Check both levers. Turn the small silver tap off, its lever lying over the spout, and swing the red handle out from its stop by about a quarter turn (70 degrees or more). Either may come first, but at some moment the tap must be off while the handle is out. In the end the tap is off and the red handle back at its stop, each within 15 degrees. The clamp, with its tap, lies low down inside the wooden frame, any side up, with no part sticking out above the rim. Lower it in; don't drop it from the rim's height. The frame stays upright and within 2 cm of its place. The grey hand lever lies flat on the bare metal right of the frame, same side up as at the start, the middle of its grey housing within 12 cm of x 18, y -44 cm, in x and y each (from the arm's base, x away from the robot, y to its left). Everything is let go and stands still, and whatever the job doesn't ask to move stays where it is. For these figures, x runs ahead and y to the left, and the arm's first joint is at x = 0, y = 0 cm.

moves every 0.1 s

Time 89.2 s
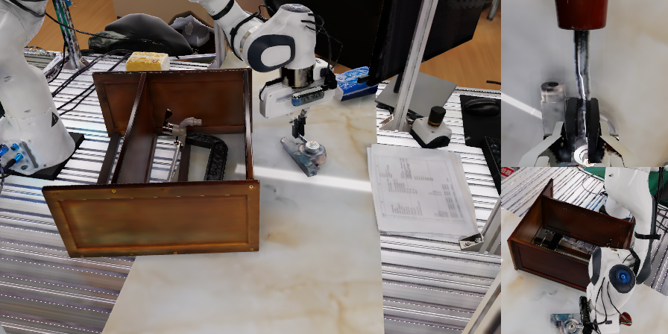C542 R532687487506599491590498543008e433558473

hold
hold
hold
R501502500
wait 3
R498508498500494500492
R496510496500488500492
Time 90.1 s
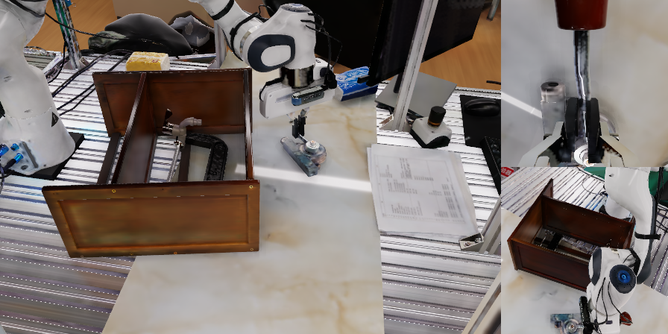C542 R532687487507599490590498544008e433558473

R496511496500488500492
R493513493501486500492
R491513492501484500492
R491513492502485500492
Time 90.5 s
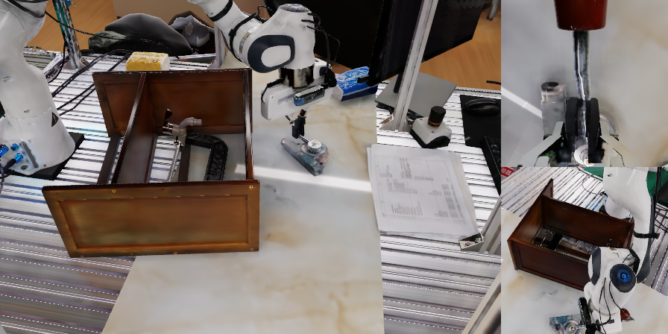C542 R532687487507599490585499553008e433558472

R488511491501482500492e498498488
R486512489502478500492
R486514490502483500492
R487514491501489500492
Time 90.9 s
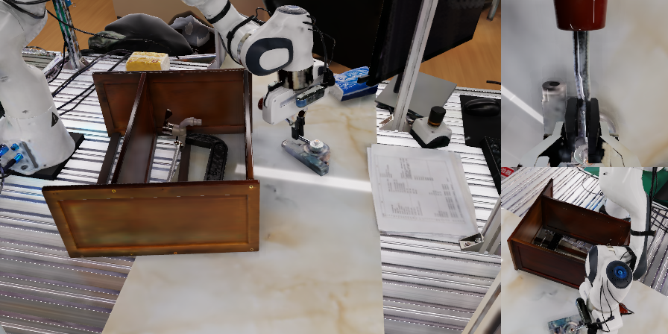C542 R532687486509599492577499564008e433558469

R487515492501492500492e499500496
R487515493501492500492
R488515493501495501492
R500500500500500500492
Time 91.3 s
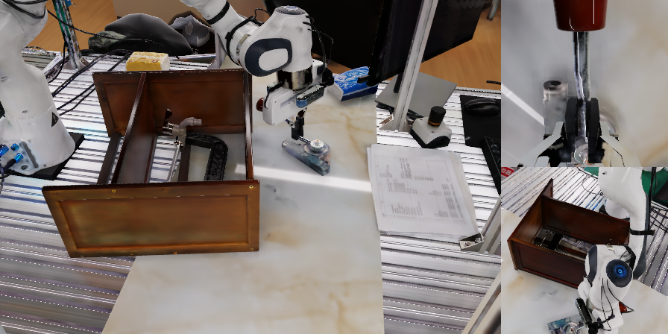C542 R532687485509599492574499567008e433558469

hold
hold
hold
hold
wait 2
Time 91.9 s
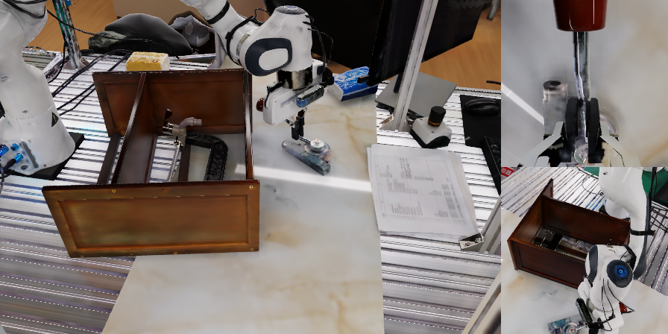C542 R532687485510599491574499567008e433558469

hold
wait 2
R501489499
R502478499
R505455499
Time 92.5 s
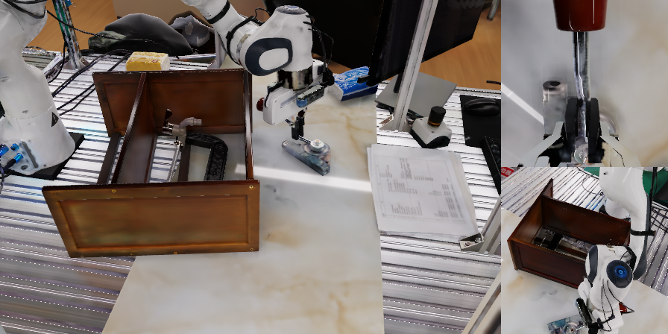C542 R532687485509599491575499566008e432557470

R509433500
R512412501
R509423502501497498492
R507421502501497498492
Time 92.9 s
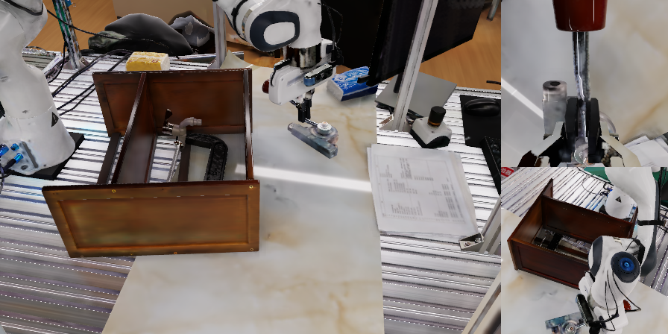C542 R535671485509599490576500565008e428552470

R506422500501497499492
R507418500
R507433500502498499492
R505452501502498499492
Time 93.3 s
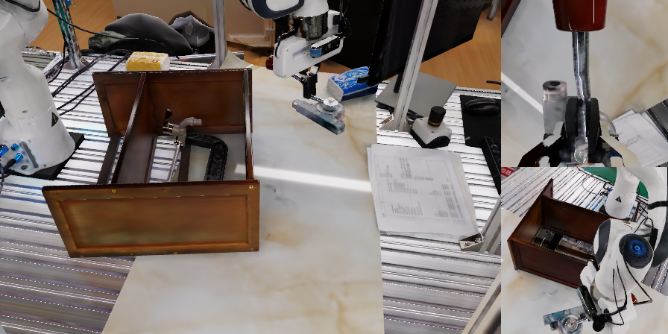C542 R537655485508599490576501565008e423547471

R502471501502497499492
R500484501502497499492
R500487501502497499492
R501487501502497499492
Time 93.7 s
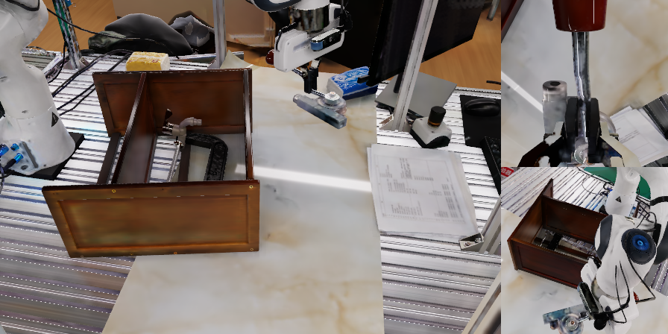C542 R537651485508599490575500566008e422545471

R501487501502498499492
R501487500
R500489500
R500493500
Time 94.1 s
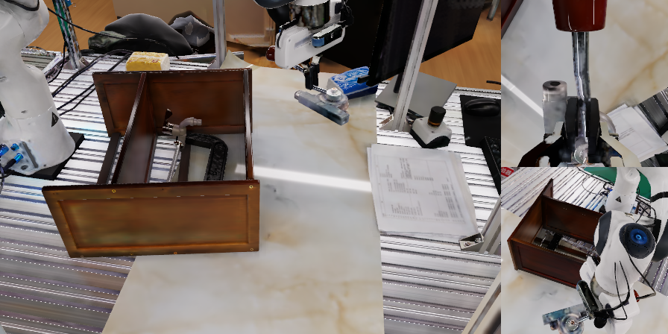C542 R538648485510599492574498567008e421545471

R498498501
R498502501
R498503500
R498503500
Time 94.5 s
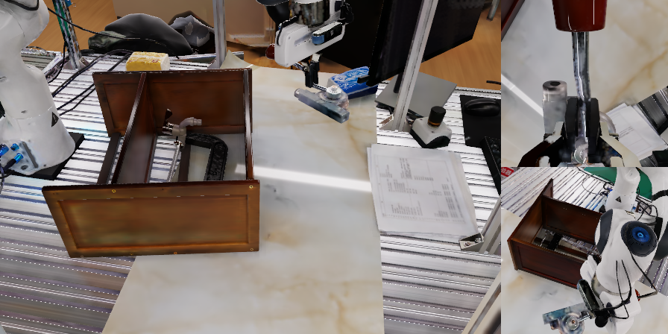C542 R538647485510599491574499567008e420544471

R499503500
R500502500
hold
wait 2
R499494491500504500492
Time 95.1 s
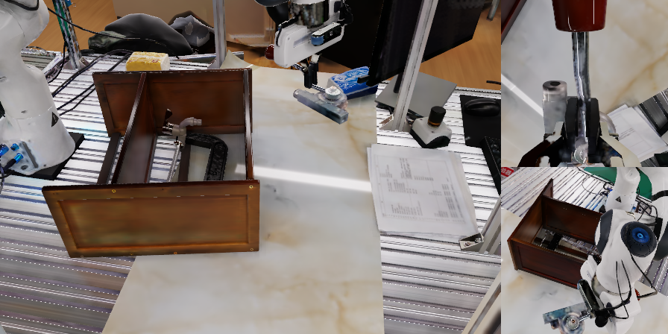C542 R537648485509599492574499567008e420544471

R497487483500508500492
R493472467500515500492
R489459453499521500492
R482452444499525499492
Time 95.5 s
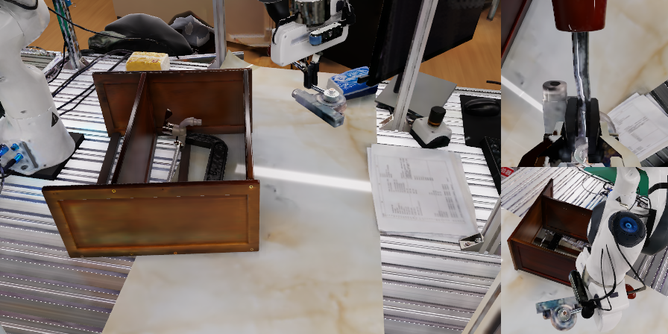C542 R536644479508599492580499560008e418543470

R477452442499528499492
R471462448499527499492
R467474455499525500492
R468485465499521500492
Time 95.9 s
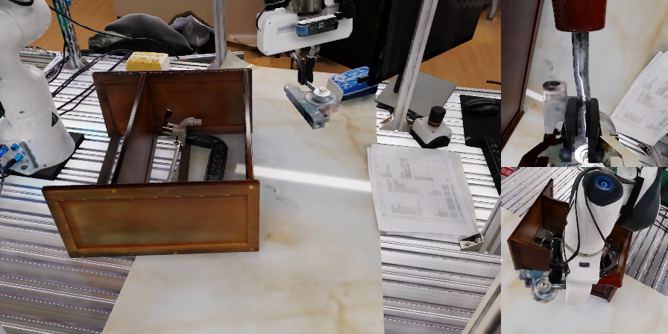C542 R529631460506599489594498535008e409537469

R466492469499521501492
R464495469499521500492
R466496471499520500492
R464496470499520500492
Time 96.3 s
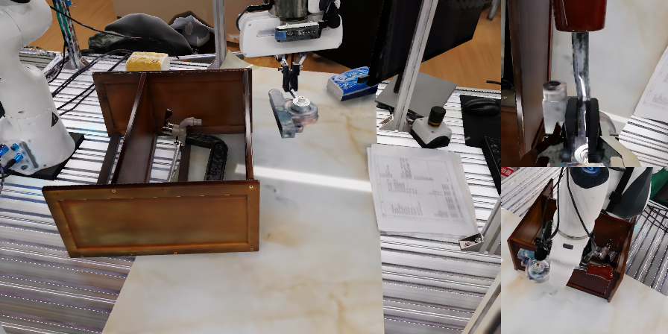C542 R520630451502599488599500516008e403533469

R462495469499521499492
R464495471499519499492
R463496470499520499492
R463496469499521499492
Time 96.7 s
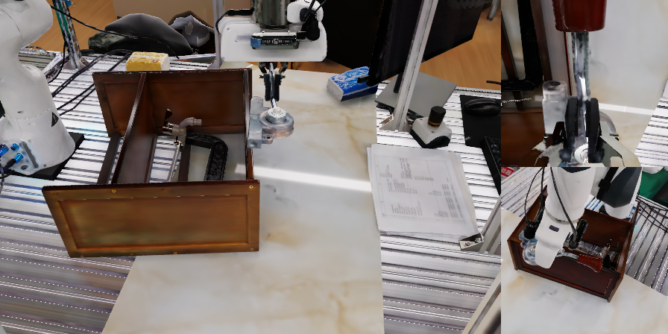C542 R510630443499599488600501497008e397531469

R466496471499520499492
R465496470499520498492
R464495469499520498492
R466495471498519498492
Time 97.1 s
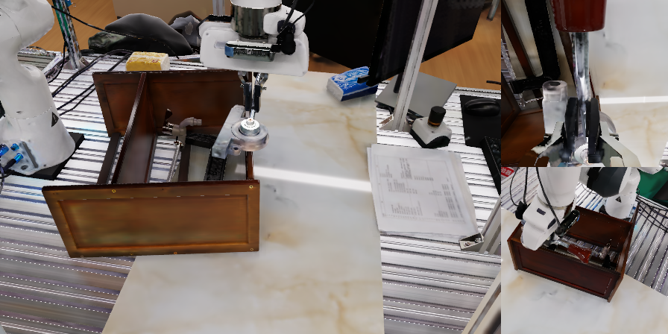C542 R500630434496599489598501478008e392529469

R465495470498520498492
R465495470498521498492
R468496472499519498492
R467496471499520498492
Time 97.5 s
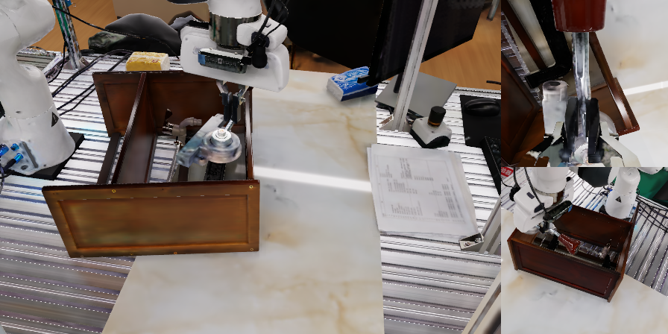C542 R489630425494599489592501460008e386527470

R465495469499520498492
R468495471498519498492
R466495470498520499492
R465495470498521499492
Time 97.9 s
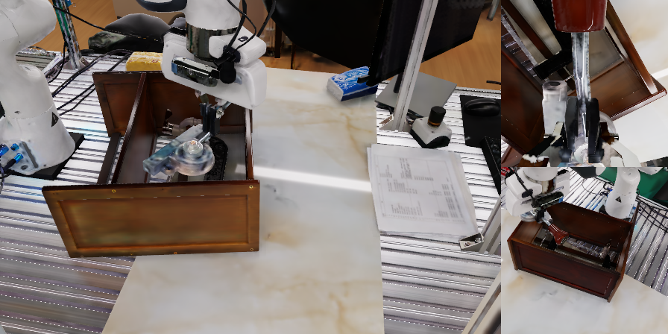C542 R480630416492599490583501444008e382527470

R468495473498519499492
R466494471498520499492
R466494471498519499492
R468494473499519499492
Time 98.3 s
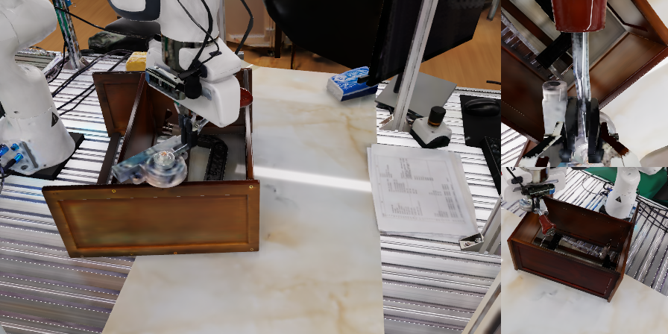C542 R470630407491599492571500429008e379526470

R476494481499514500492
R480494484499512500492
R483493488499511500492
R485493489498510500492
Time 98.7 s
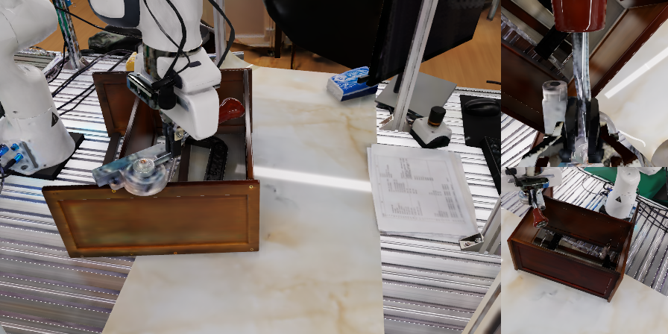C542 R464631402490599493562501422008e378526470

R485493489498509500492
R486493490498508500492
R487494491499507500492
R488494491499506500492
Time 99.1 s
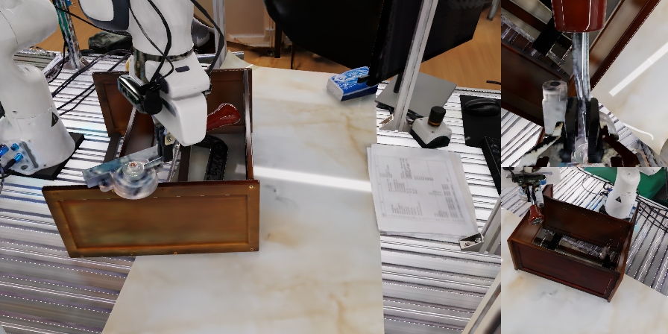C542 R461630399490599493557500418008e377526470

R489494492499506500492
R490493492499506500492
R491493494498506500492
R493493496498504500492
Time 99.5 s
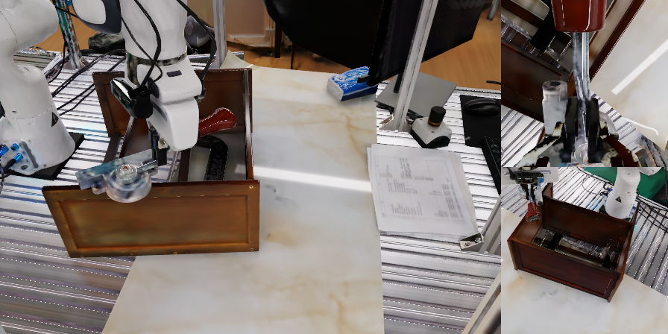C542 R459631397490599494554500416008e377526470

R495493498498503500492
R496493499
R497493499
R497494499
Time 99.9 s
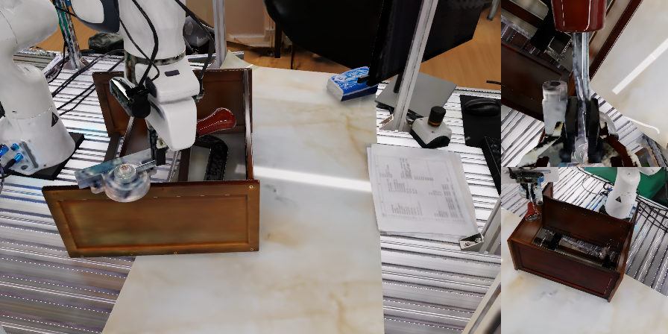C542 R459630397490599494553500415008e376526470

R497494499
R497496499
R497498499
R498500498
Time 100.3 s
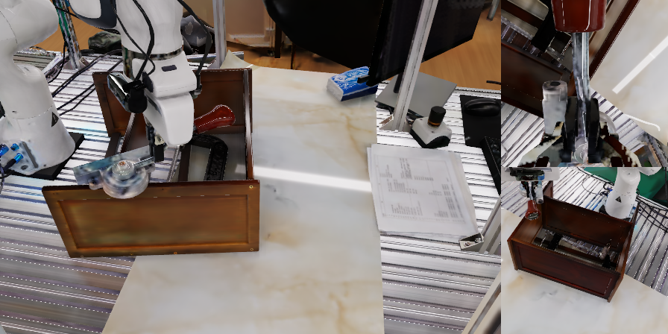C542 R458629398490599493551499414008e375525471

R499501498
R499501497
R500501497
R489500487500506501492
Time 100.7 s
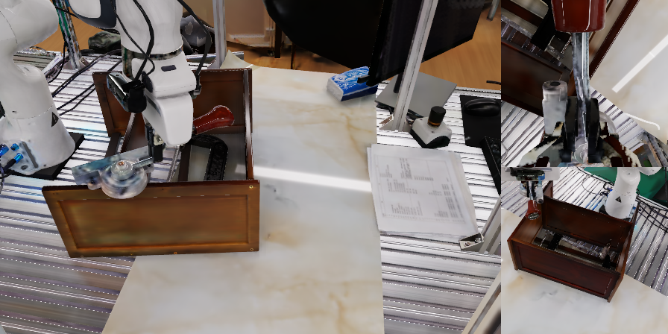C542 R458629397490599493551499414008e375525471

R479501478500512501492
R473501473500515501492
R468500468500517500492
R467500468500519500492
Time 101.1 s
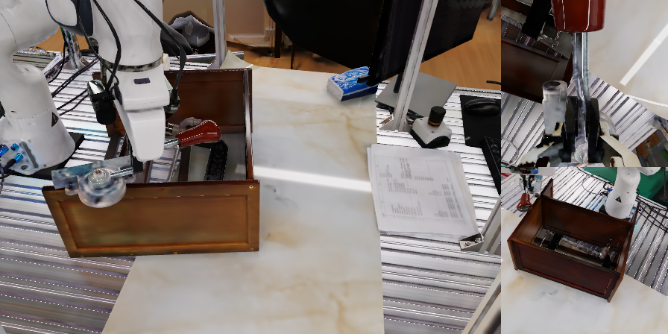C542 R449629390488599494538499407008e374525470

R471500471500517500492
R471500471500518501492
R471500470500518501492
R474500472501517501492
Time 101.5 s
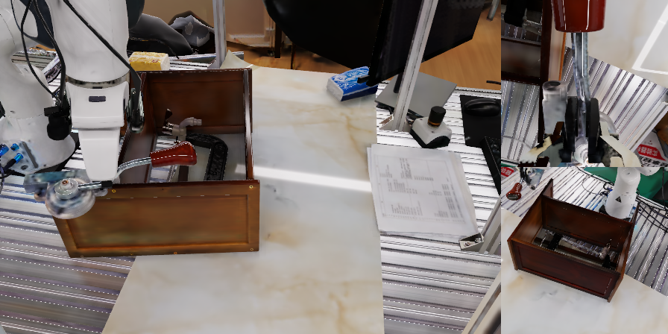C542 R439629382487599496519499402008e373525469

R473499469501518500492
R472500466501519500492
R476501467501518500492
R475504465501518501492
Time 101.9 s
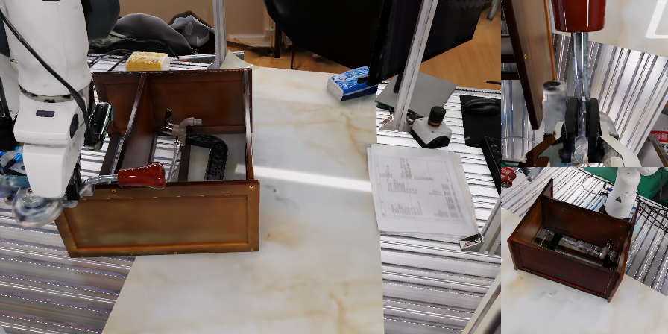C542 R428628374487599498501498400008e372526467

R476507464501519501492
R478509465501518501492
R480520467502516501492
R483530470502514501492
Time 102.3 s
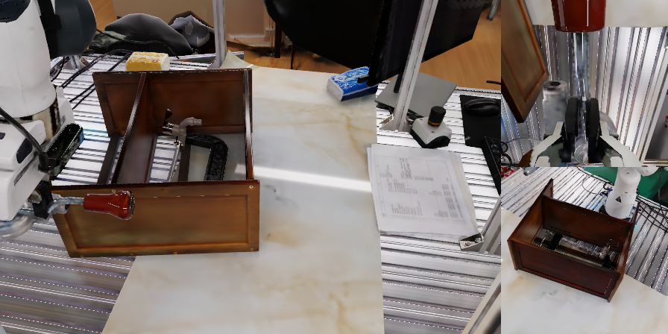C542 R419630366486599501483498401008e373526464

R485537472502513500492
R493546477501510499492
R500551482500506499492
R504555488500504498492
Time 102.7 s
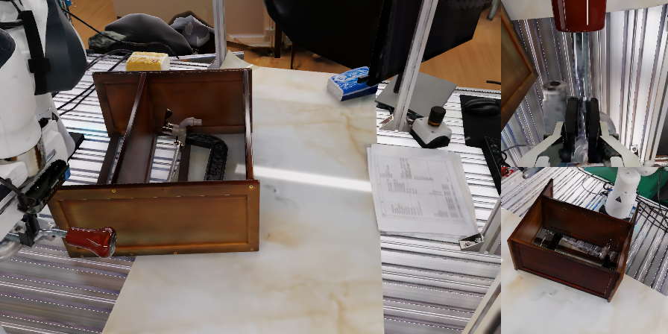C542 R413639361485599502475498403008e376527458

R507558494501502498492
R506558497501502498492
R505558497501502497492
R504557497501502497492
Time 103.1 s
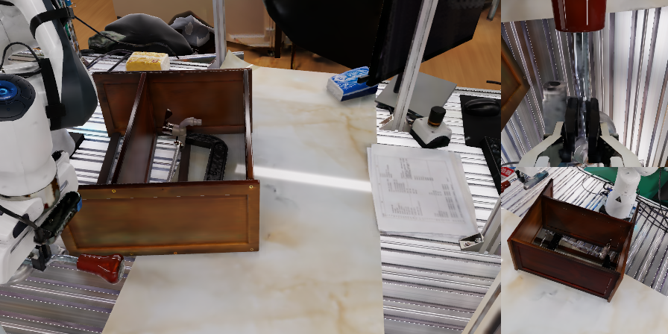C542 R414656361484599502474498403008e382531451

R503557497501502497492
R502558498501502497492
R502555498501502497492
R502550498501502497492
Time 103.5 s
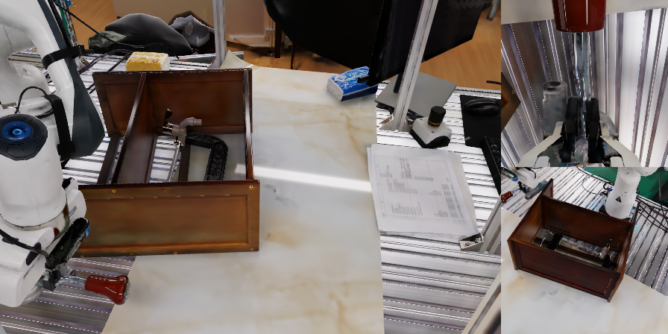C542 R413670361484599503474498404008e388534444

R502544498
R502537498
R502530498
R503523498
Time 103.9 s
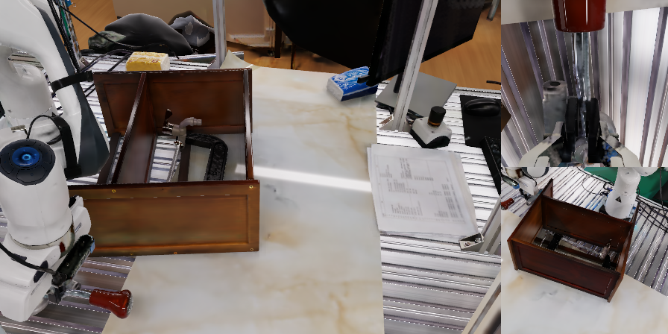C542 R413679361484599503473499404008e391538439

R503520499
R504518499
R504517499
R503518499
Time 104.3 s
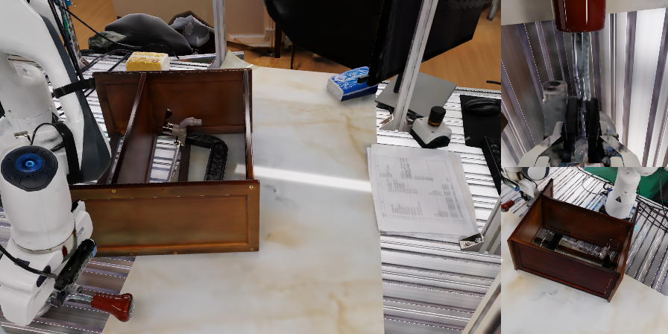C542 R413682361484599503473499404008e392539437

R502519499
R502520499
R502517499
R502514499
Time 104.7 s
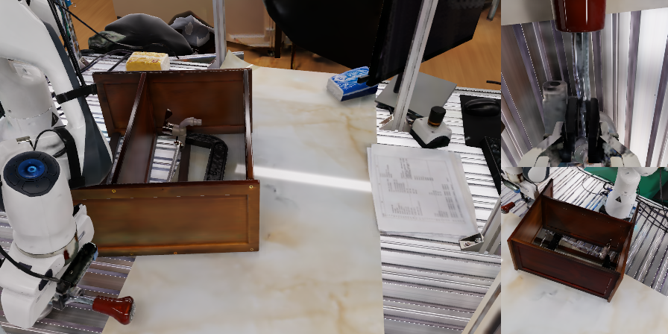C542 R413685362484599503473499404008e393540436

R503512499
R503510498
R503509498
R502508498
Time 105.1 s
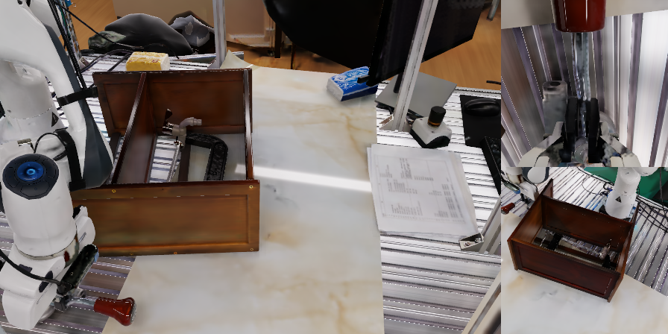C542 R413686362486599503472499404008e394541435

R501507498
R500504498
R501501499
hold
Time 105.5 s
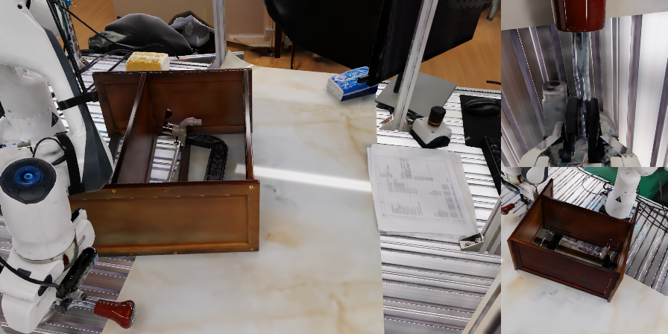C542 R413687361487599503472500404008e394542434

hold
hold
R501501501500499500516
R501500501500499500516
R501492501500500500515
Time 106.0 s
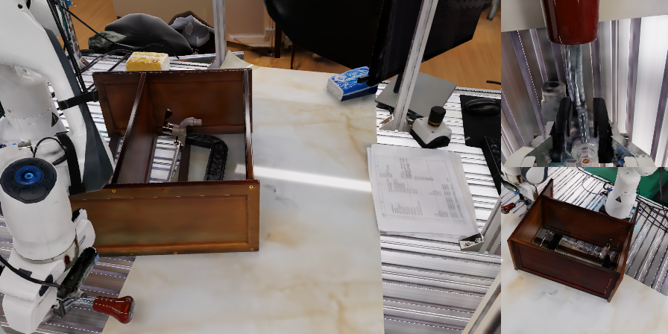C542 R414687361487599503473500404023e394541435

R500484502
R498465503500500501506
R497447505501500501505
R496432507501500501507
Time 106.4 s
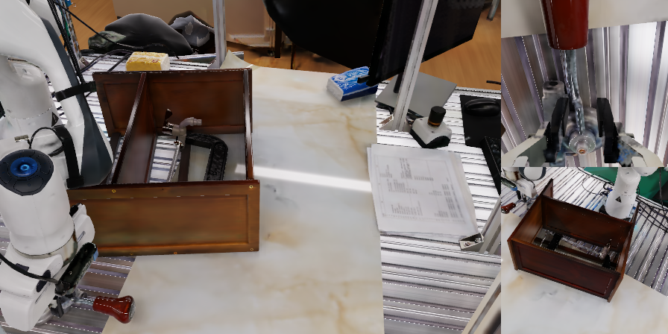C542 R415680359488599503473499404030e392539438

R494424508501500502505
R492423509500500502508
R491425510500499503506
R490428509500499504507
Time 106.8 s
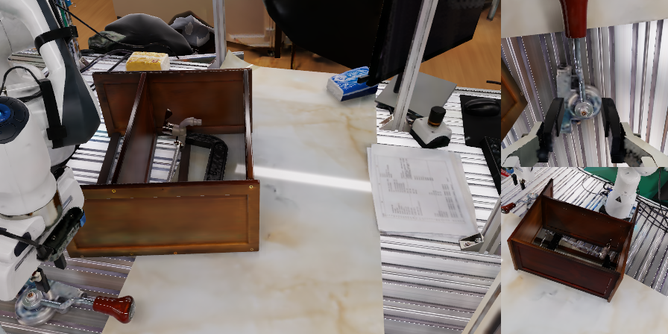C542 R416658359490599503472501404040e384532448

R490431508500499504505
R490451507500500504500
R490472506500500504500
R489490505500500505500
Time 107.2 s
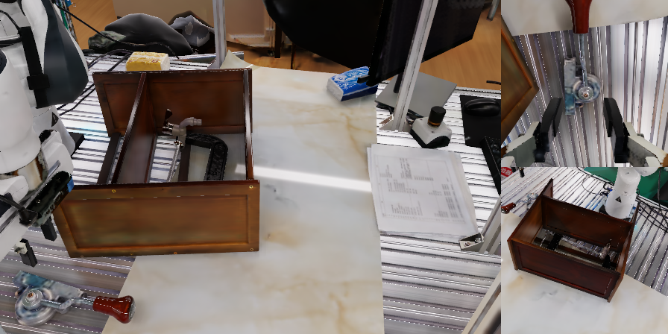C542 R416643360492600503472501404043e378528455

R489499505500500506500
R490502505500499506500
R490501504500500506500
R492501504500500504500
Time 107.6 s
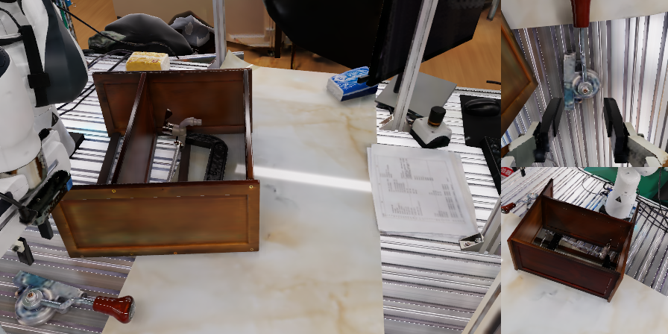C542 R415643360489599503474500403043e378528456

R495501503499501503500
R497501502
R499500502
hold
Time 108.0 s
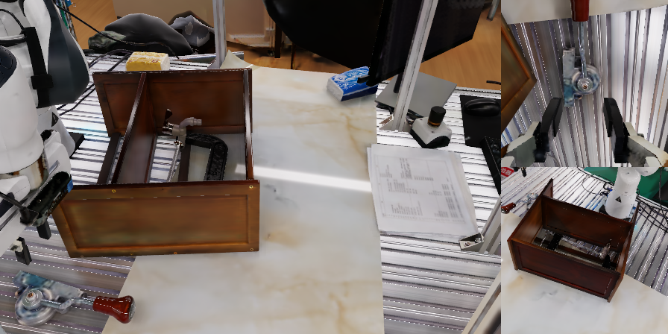C542 R414644361486599503473499404043e378528456

hold
hold
hold
hold
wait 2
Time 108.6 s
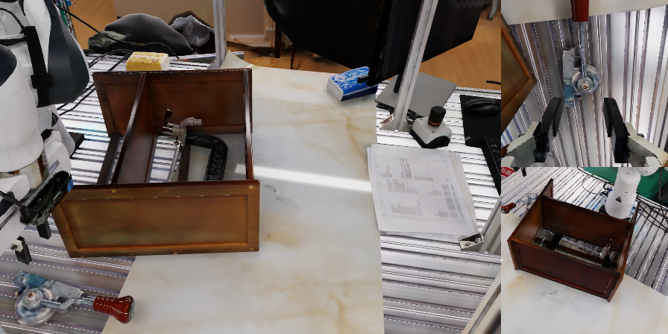C542 R414643361486599503473499404043e378528456

hold
hold
hold
hold
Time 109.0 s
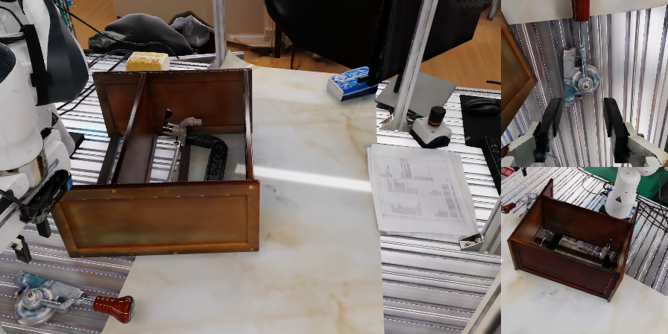C542 R414643361486599503473499404043e378528456

hold
hold
hold
hold
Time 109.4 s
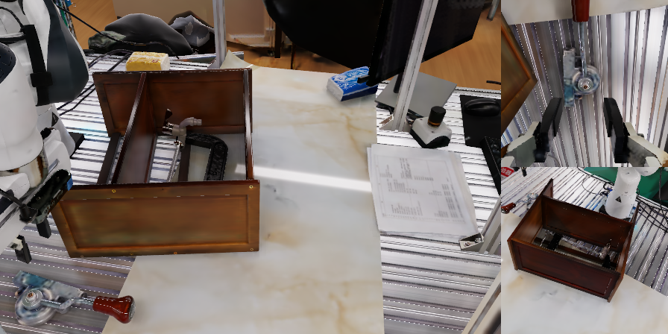C542 R414643361486599503473499404043e378528456

hold
hold
hold
hold
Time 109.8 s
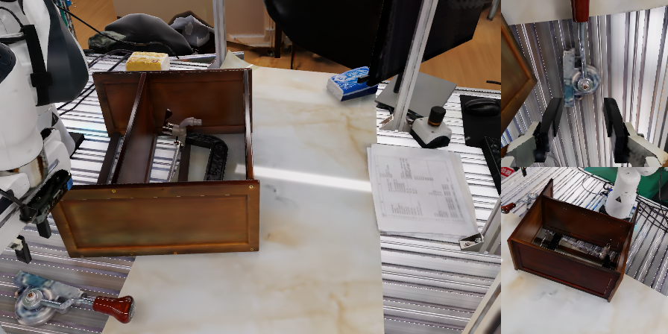C542 R414643361487599503473499404043e378528456

hold
hold
hold
hold
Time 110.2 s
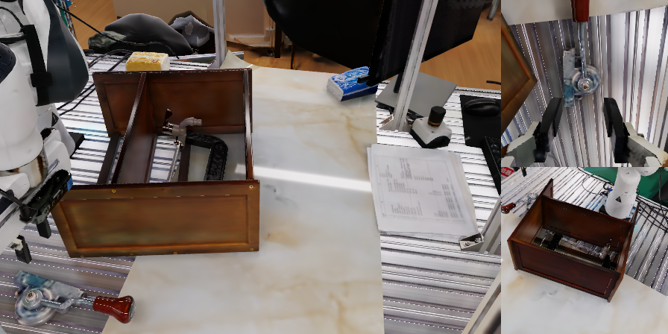C542 R414643361487599503473499404043e378528456

done
